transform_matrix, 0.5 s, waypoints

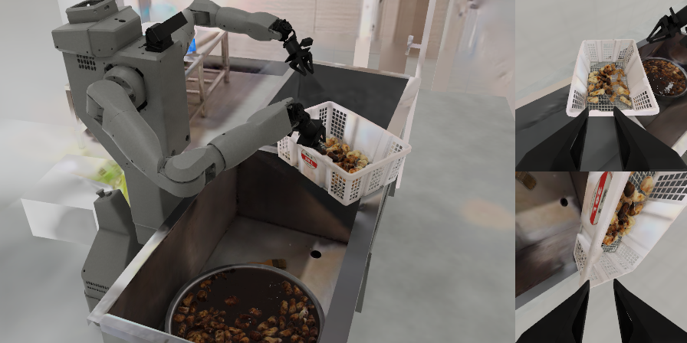R 667 64 214, 41 45 -79, 16 82 55, 36. L 511 447 313, 66 -43 -61, -55 -84 -1, 39. Camera 968 -1457 1149, -28 78 -56, 94 34 0
right matrix: -0.896 0.163 0.413 0.667 0.357 0.817 0.453 0.064 -0.264 0.553 -0.790 0.214; gripper: 0.036
left matrix: 0.507 -0.549 0.665 0.511 -0.340 -0.836 -0.430 0.447 0.792 -0.008 -0.610 0.313; gripper: 0.039

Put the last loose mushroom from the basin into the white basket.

right matrix: -0.935 0.228 0.271 0.626 0.312 0.892 0.328 -0.094 -0.167 0.391 -0.905 0.084; gripper: 0.037
left matrix: 0.507 -0.548 0.665 0.511 -0.340 -0.836 -0.430 0.447 0.792 -0.008 -0.610 0.313; gripper: 0.040
